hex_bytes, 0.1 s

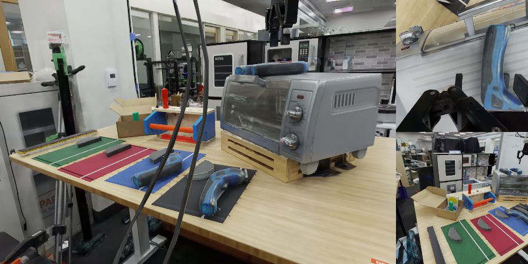R 216 -29 702, 1 100 -1, -12 1 99, 62. Camera 305, -1 28 96, 100 5 0

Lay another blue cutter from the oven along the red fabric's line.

7FE80880180080080042C
